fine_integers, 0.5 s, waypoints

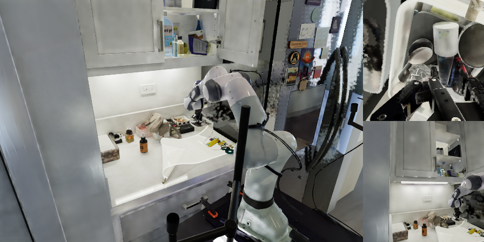R 736 -347 58, 28 -27 -92, -9 95 -31, 29. Camera -361 667 678, 73 -56 -39, -61 -79 0
73650,-34653,5814,-1987,28369,-4310,2868

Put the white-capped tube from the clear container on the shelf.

75273,-34781,5913,-1907,28390,-4039,2831
